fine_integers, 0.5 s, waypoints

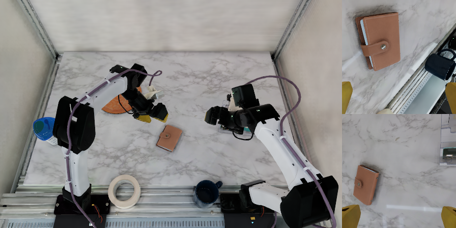R 262 -197 159, 38 33 -87, -12 -91 -40, 79. L 289 36 122, -33 -59 -74, -36 -65 67, 92. Camera -164 -6 944, 51 -2 -86, -1 -100 1
26157,-19745,15859,-27037,2791,-4960,7887,28917,3604,12184,23449,-6026,-2349,9172

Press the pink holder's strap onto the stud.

24978,-25711,17789,-28638,2172,-8161,8827,28848,3636,12106,23500,-6031,-2380,9264
